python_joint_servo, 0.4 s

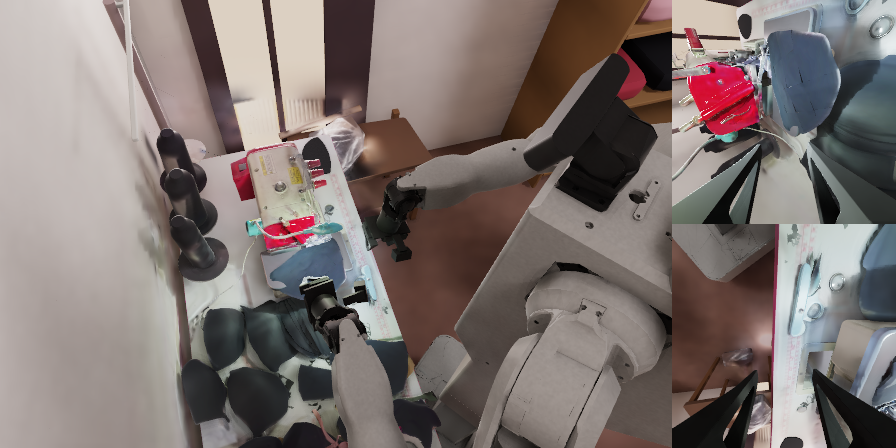R joints -24 -44 58 112 46 2 75, 419 -84 94, 9 18 -98, 53 83 20, 59. L joints -16 41 -18 -128 -64 8 43, 443 157 191, 72 -33 -61, -52 33 -79, 48. Camera 122 468 1191, 33 -41 -85, -78 -63 0
right.servo_j([-0.421, -0.772, 1.011, 1.957, 0.804, 0.028, 1.310])
right.gripper.move(0.059)
left.servo_j([-0.285, 0.709, -0.321, -2.230, -1.125, 0.139, 0.746])
left.gripper.move(0.048)

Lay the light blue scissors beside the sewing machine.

finish()
